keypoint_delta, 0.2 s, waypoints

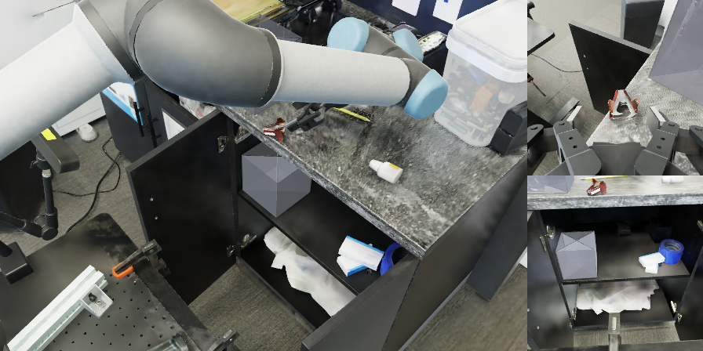R 69 721 844, -69 70 17, 24 0 97, 70. Camera 1179, 0 74 68, 100 0 0

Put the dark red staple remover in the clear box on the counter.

R499505500498498495500499504
